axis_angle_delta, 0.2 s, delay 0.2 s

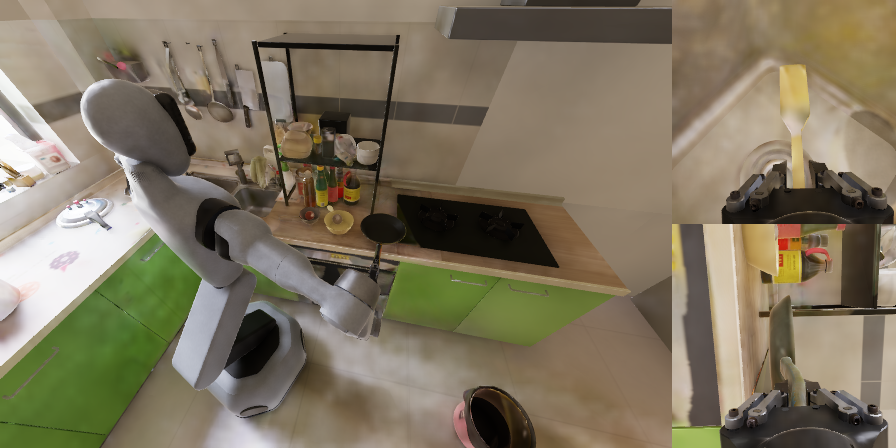R 385 -484 80, 97 26 0, 0 1 100, 16. L 360 694 -123, 40 -22 -89, -48 -88 0, 24. Camera -219 -652 861, 61 38 -69, 52 -85 0

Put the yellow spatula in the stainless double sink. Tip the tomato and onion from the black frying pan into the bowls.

right position: 0.1 0.2 -1.4; rotation: 0.04 -0.92 -0.38 1.2; gripper: 0.0
left position: -0.1 0.0 -1.9; rotation: 0.67 0.63 -0.38 0.4; gripper: 0.0
